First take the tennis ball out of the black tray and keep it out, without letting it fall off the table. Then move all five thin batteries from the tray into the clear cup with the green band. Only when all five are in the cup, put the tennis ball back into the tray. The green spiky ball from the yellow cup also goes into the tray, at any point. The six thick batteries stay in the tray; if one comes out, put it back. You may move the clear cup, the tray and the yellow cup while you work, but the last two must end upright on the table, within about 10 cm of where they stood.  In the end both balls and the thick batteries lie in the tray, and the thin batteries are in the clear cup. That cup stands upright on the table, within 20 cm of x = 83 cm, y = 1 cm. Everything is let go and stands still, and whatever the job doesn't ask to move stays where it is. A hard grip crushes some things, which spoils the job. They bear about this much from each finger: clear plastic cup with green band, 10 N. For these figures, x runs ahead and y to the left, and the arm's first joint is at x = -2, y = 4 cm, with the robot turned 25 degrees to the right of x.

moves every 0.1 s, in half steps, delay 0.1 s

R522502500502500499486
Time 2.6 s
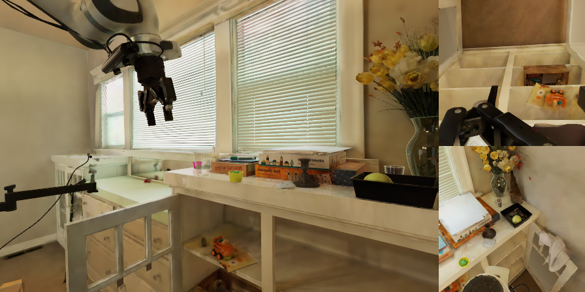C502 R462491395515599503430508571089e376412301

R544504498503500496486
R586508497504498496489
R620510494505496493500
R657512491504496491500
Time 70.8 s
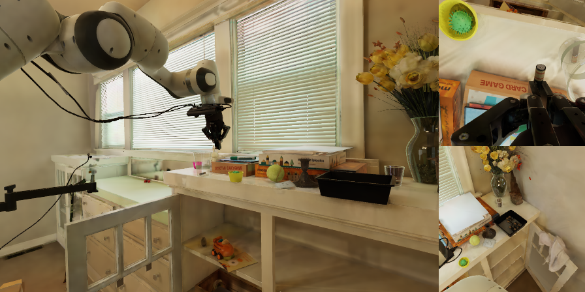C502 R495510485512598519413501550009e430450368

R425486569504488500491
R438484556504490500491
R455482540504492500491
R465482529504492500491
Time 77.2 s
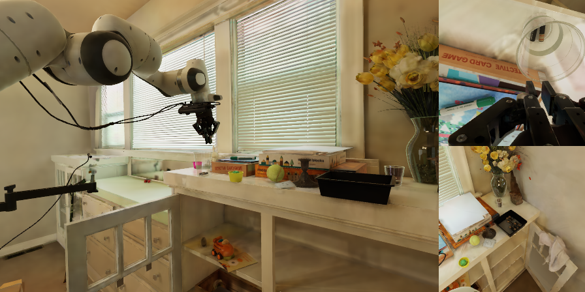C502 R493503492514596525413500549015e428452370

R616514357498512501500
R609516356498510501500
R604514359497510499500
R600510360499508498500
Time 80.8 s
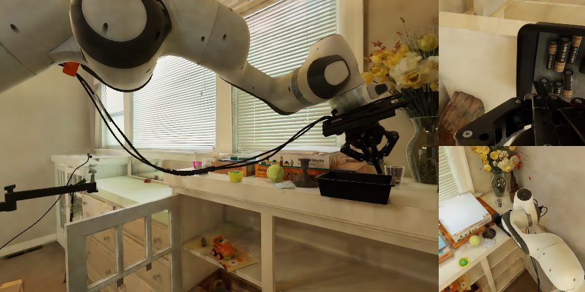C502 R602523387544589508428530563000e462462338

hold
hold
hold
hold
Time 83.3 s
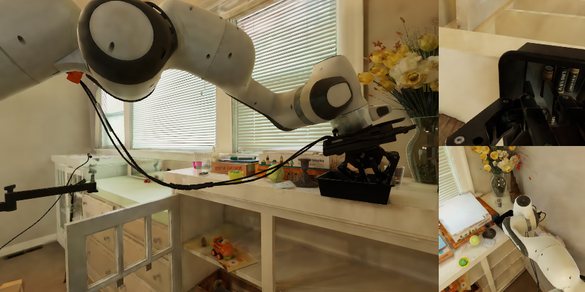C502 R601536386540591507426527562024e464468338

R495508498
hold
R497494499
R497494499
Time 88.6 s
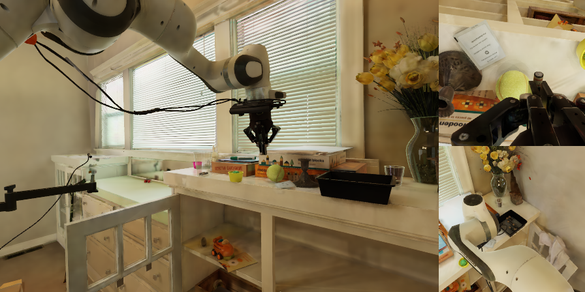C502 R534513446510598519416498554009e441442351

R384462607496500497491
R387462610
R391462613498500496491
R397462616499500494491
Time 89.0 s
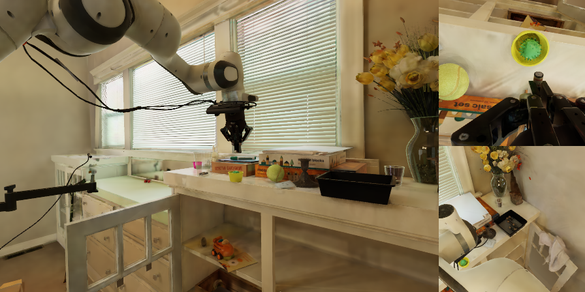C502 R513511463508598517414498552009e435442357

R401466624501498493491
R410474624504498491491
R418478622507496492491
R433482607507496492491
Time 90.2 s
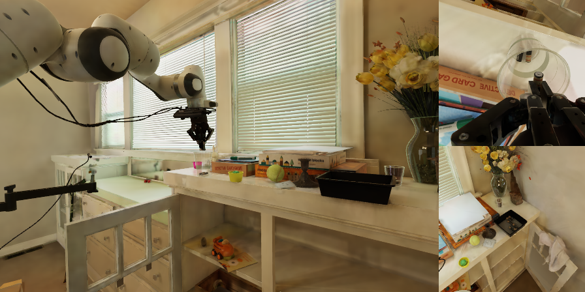C502 R481511494508598520409499541009e426452372

R512474519506506495491
R511474517506506495491
R511476517506506495491
R510480515504506496491
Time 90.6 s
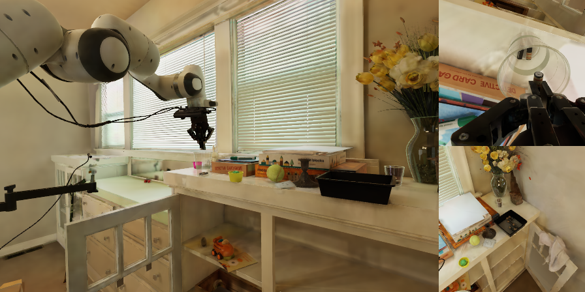C502 R482509495510597521410500543009e426452372

R506488513
R504496507
hold
hold
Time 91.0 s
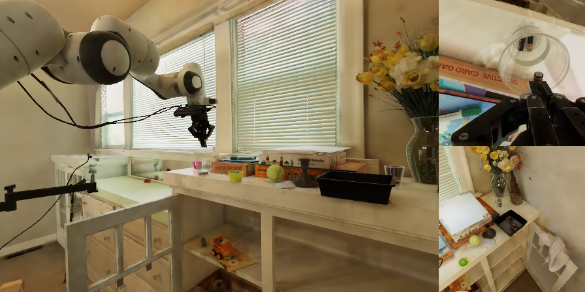C502 R483508497511597523410500544009e426453373

hold
hold
R498498496
R498498496
R498498496
R498498496
R498498496
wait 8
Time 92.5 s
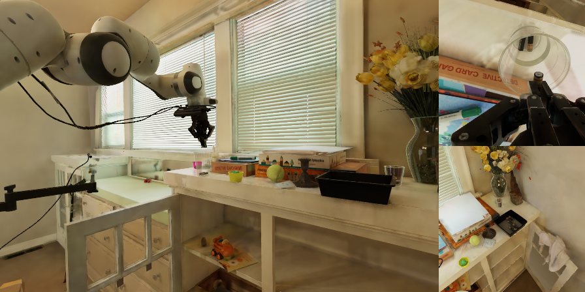C502 R483508497511597522410500544009e426454373

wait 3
R498520496498498501491
R497538495495498503491
R497560495493498504491
R499574494491500504491
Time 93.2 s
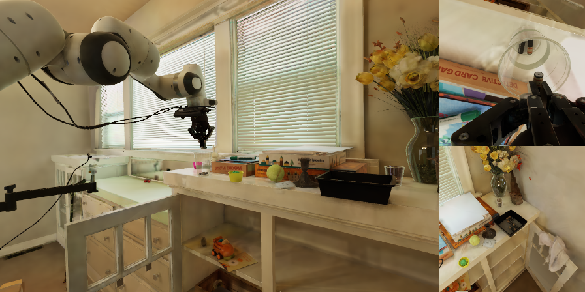C502 R482511495510597520410500544009e426454373

R501576497493500504491
R504574498493500504491
R505558502
R508546503
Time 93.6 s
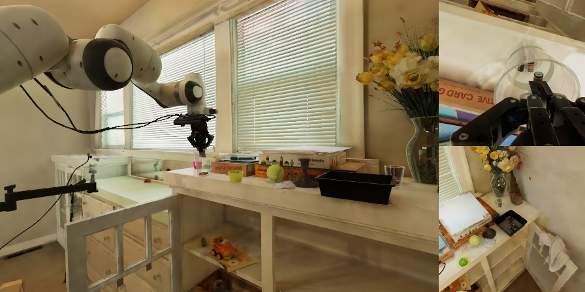C502 R481521494508598516410500544009e426457374

R509528504
R510516506e504516507
R511510508e503516505
R512508510e503516505
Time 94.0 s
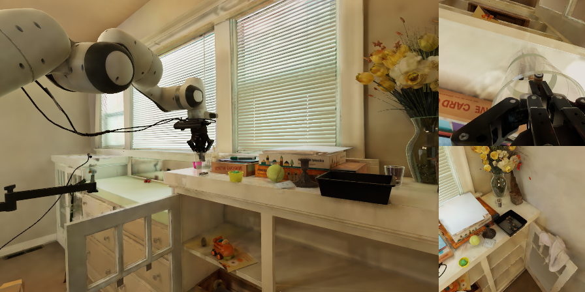C502 R481523494507599514410500544009e427458375

R512508510502500499514e503516505
R512508510502500499506
R512508510502500499506
R511506508
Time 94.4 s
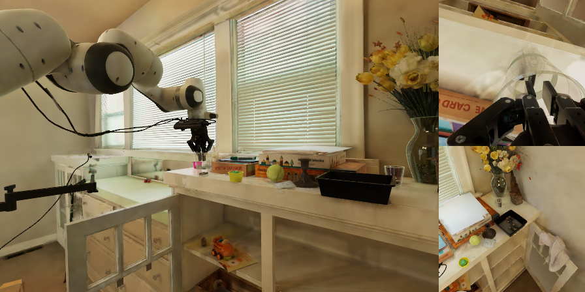C502 R481524494507599514410500544015e427458375

R508504507
R505500506
R503498505
hold
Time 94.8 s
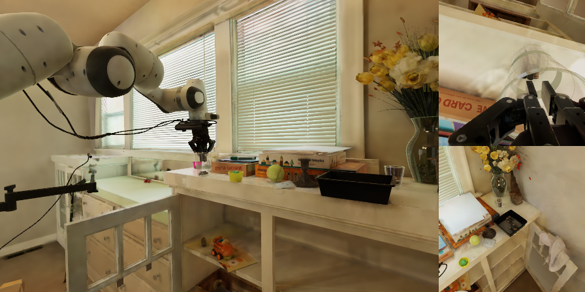C502 R482525495507599515410500545015e427460376

hold
hold
R495500498
R496500497
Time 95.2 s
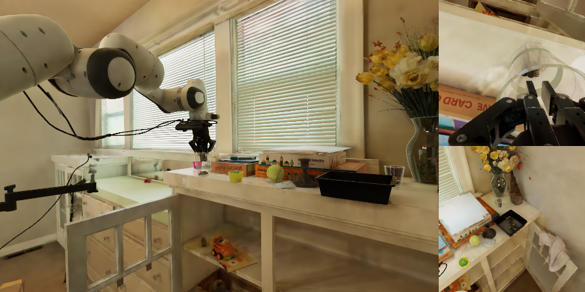C502 R482524495508598516410500544015e427460376

R496500497
R499478498502500499500
R500454500505500497500
R502416504511500495500
R503382505514500493500
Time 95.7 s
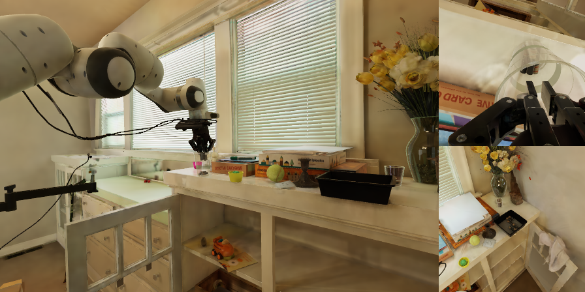C502 R483519496510598519410500544015e427458375

R525382478513504494500
R546396453511506495500
R579440411506512499500
R604480381503514501500
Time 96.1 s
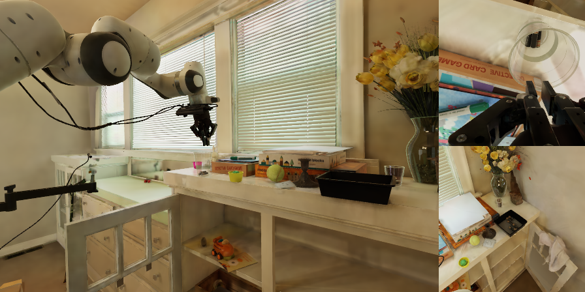C502 R492503492515596524412502547015e428451369

R613506360500516504500
R612516352498516505500
R603516352499516507500
R596512358501516506500
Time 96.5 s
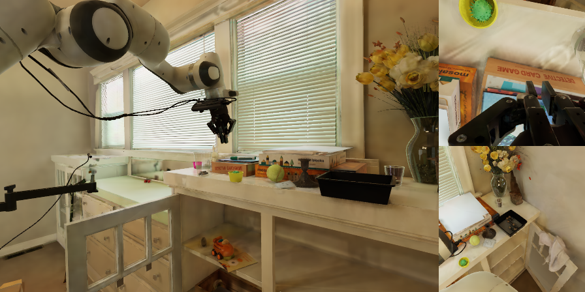C502 R514505472516596521417502555015e433444360

R594510361502514504500
R594510361502512504500
R593510364504510503485
R594510366505510502485
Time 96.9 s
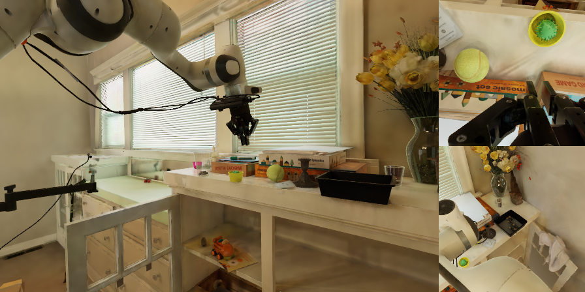C502 R531506454518596520420502560012e437441353

R597510368504508500488
R596510371504508500500
R597510373506504499500
R599510376508504498500
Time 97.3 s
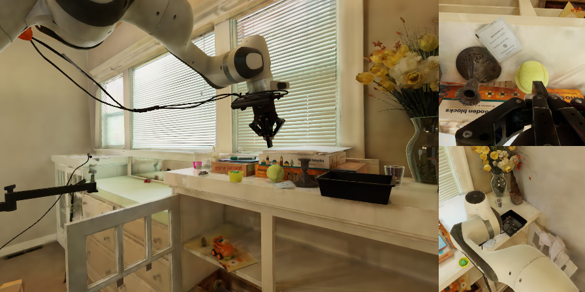C502 R549508433520596519423503564000e442440346

R603512379508502498500
R606516382507500496500
R611518386509500496500
R617516390511498495500
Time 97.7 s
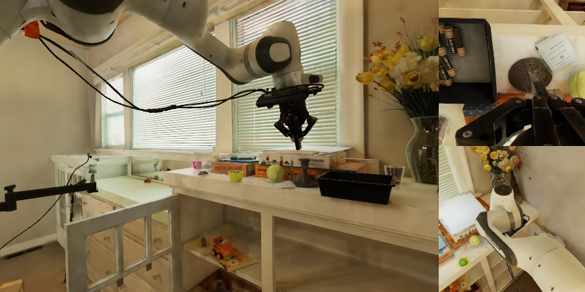C502 R568509409522595520424504565000e449442339

R619518398511498495500
R618520405511498495500
R604536430509500496500
R588552453508498498500
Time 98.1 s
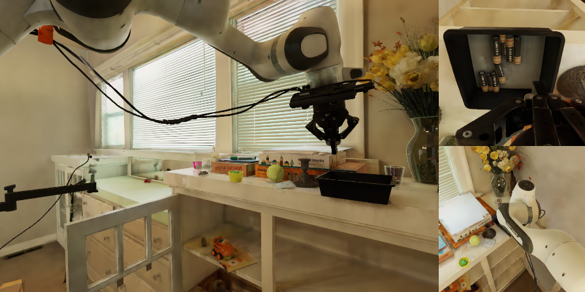C502 R583512393526594522424505565000e455448335

R563560482507498501500
R544560503507498501500
R528548511507500501500
R518532513507500501500
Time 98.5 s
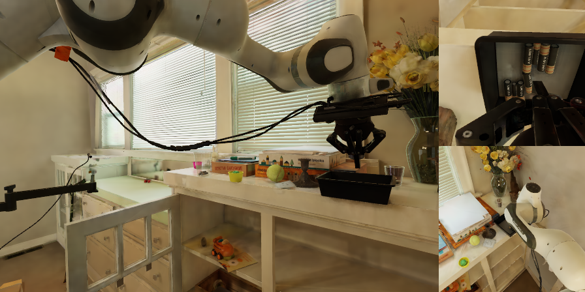C502 R591522390526594522424506564000e461458334

R513514512507500501500
R508500512507500501500
R505496511507500501500
R501496511507500501500
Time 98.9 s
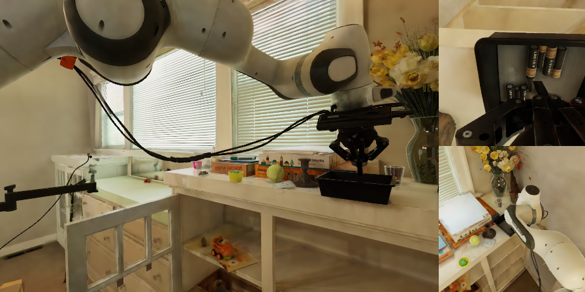C502 R593524390527594523424506564000e463461335

R497498508506500504500
R497498508506500504500
R498500505505500502500
hold
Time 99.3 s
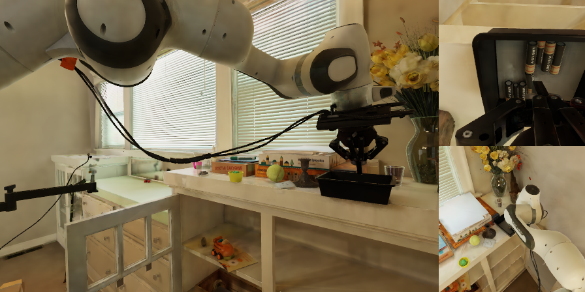C502 R593524392526593524424505564000e463462335

hold
hold
hold
hold
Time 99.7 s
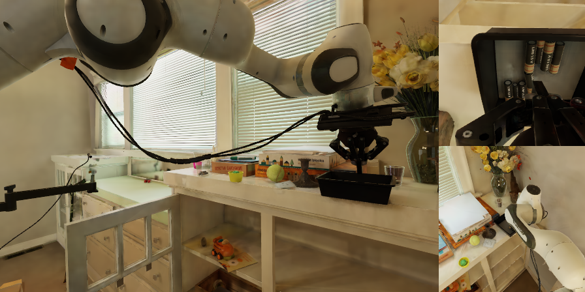C502 R593524391526593525424504565000e463462334

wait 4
R496516500499500503500
R493532499497498504500
R491546500498498505500
R488554499496498506500
R491552500496500506500
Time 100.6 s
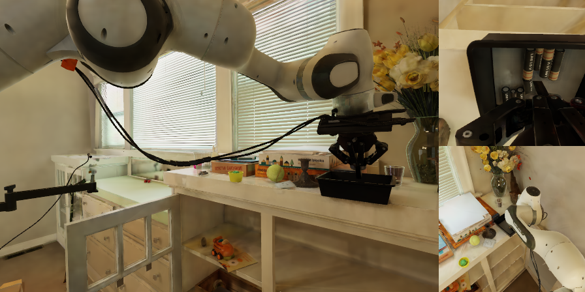C502 R592529391523594525423502564000e464464334

R493546499
R495536498497500504500
R496528500
R497518499
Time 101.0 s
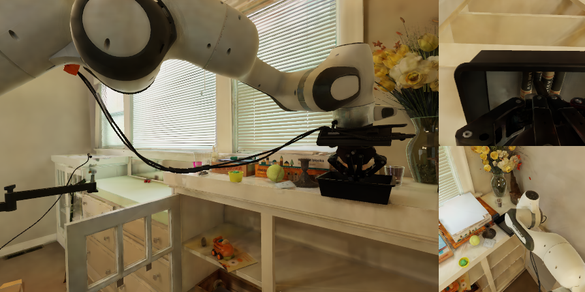C502 R590536391520595524423500564000e464466335

R498514501
R500506500
R503504501
R503504501e501504502
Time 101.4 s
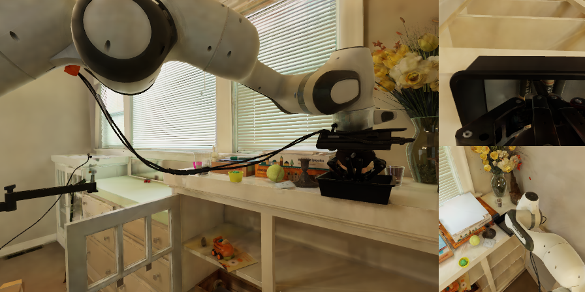C502 R590537391520595524423500564000e464466335

R503504501
R503504501
R503504501
R502504499500500500518
R500504500498500501518
R499504498498500501516
R499504498498500501507
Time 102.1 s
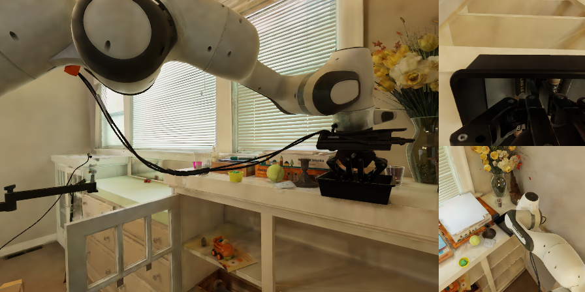C502 R590537391520595524423500564018e464466335

hold
hold
R502494499
R502494499
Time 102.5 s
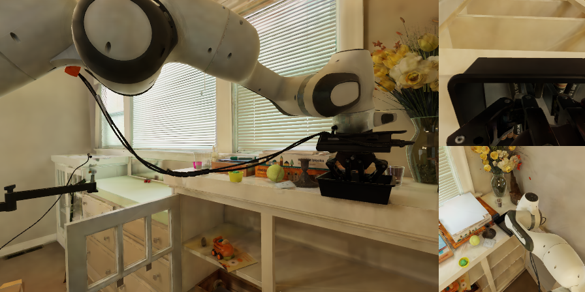C502 R590538391520595524423500564018e465466335

R502494499
R502494499
R500496500
R499502498
R497508499
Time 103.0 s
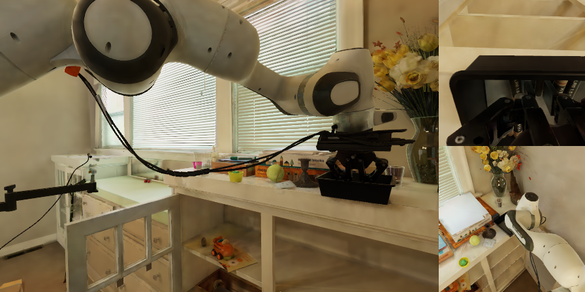C502 R590537391520595524423501564018e465467335

R496514497
R495518498499500503500
R494520496
R494520496
R496514497
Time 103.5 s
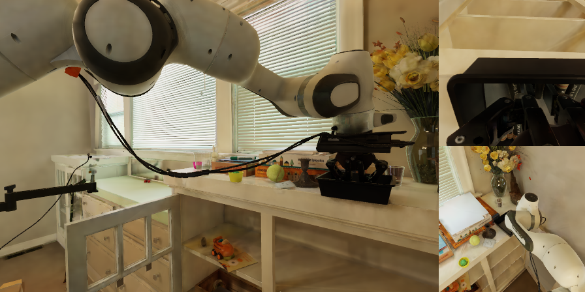C502 R590539391520595523423500564018e465467335

R496510497
R496508497
R496508497
R496508497499500503481
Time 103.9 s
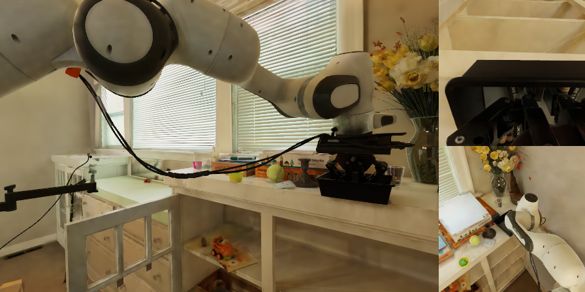C502 R590539391520595523423500564017e465467335

R496508497499500503481
R496508497499500503484
R498508496499500503491
R498508496499500503491
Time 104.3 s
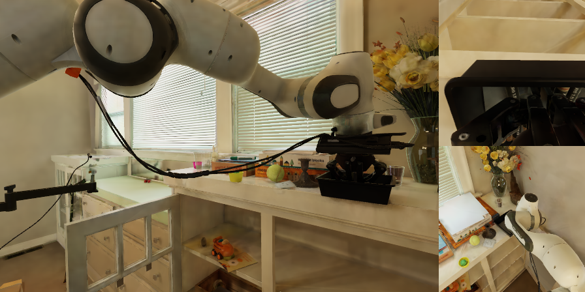C502 R590539391520595523423500563009e465467335

R498508496499500503491
R498508496
R499508498
R499508498
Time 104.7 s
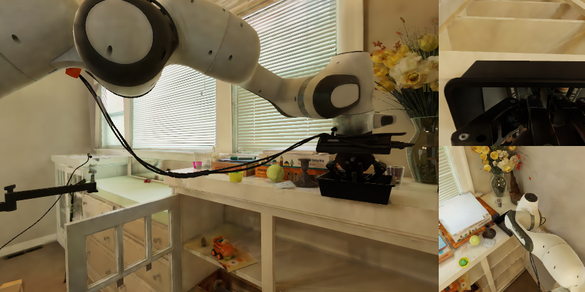C502 R590539391519595523423500563009e465467335

R499508498
R499508498
R499508498
R499508498
R499508498
R499508498
R499508498
R499508498
R499508498
R497486495
R496462493
R487422493
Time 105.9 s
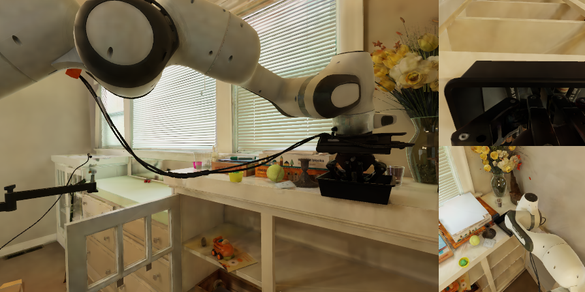C502 R589539391518596523423499563009e465467335

R484382495
R450372530
R418380564497498499491
R384412599
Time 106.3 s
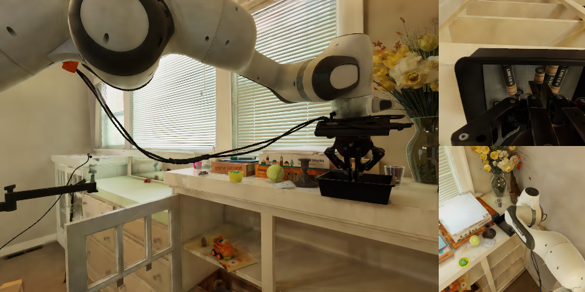C502 R584524395518596523421500562009e461459337

R361440619495498503491
R352458624495498503491
R355464617496498500491
R360466613497500499491
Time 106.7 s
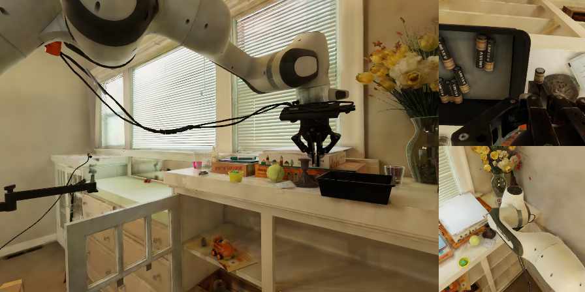C502 R564520417514597521419499558009e452449342

R364464608497500499491
R367462609497500499491
R368460611
R369460613499500498491
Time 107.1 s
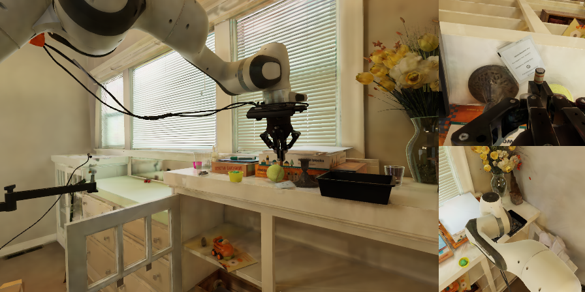C502 R547518433512598519417499556009e445444347

R369460613497500499491
R370460612497500499491
R370460612497500499491
R374458615497500499491
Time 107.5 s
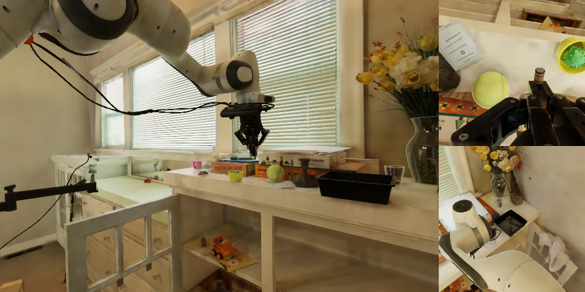C502 R527515452510598517416500554009e438442354

R376456618497500499491
R380458623500498500491
R384464630502498499491
R395474629505496497491
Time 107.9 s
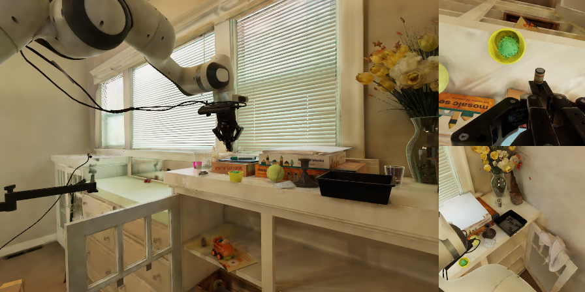C502 R503511472509599515413500550009e432444362

R401480628507496496491
R414486615509494496491
R425486605509494496491
R442486585511496495491
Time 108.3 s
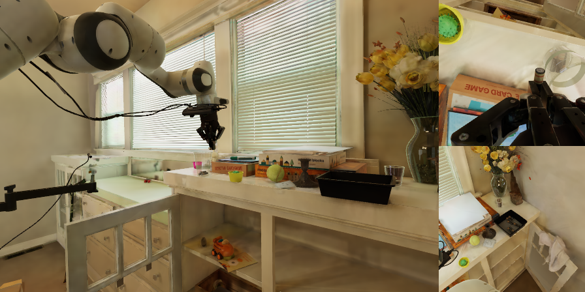C502 R490511486509598517411500546009e428449368

R455484572511498495491
R469482554510498497491
R479480544510500497491
R489480532508502498491
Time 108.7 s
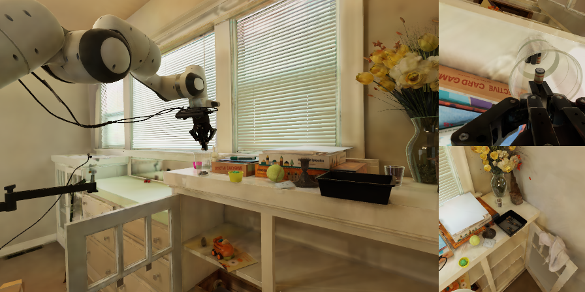C502 R483511494510598519410500543009e426453372

R495480525507502496491
R496480520507502496491
R496480518506502499491
R495480516506504499491
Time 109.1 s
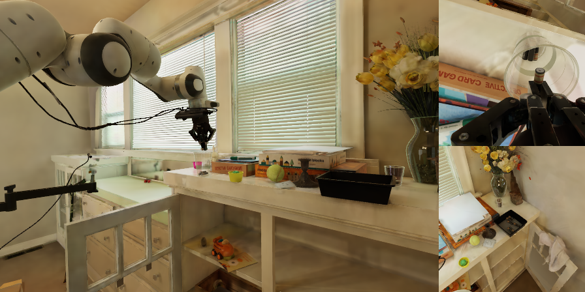C502 R484512494510598519410501543009e426454373

R495480516506504499491
R494484514506502499491
R495488512
R499494507
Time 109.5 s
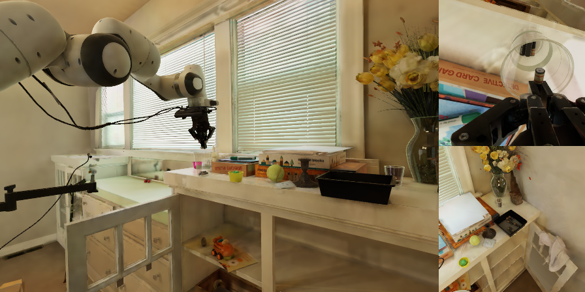C502 R483509496510597521410500543009e426454373

R502498504
hold
hold
hold
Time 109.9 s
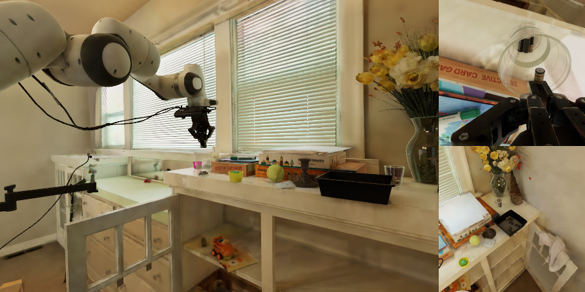C502 R483509497511597522410500544009e426455373

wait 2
R499518494496500500491
R498536492494500501491
R497556490493500504491
R496570491491500504491
R498568492491500504491
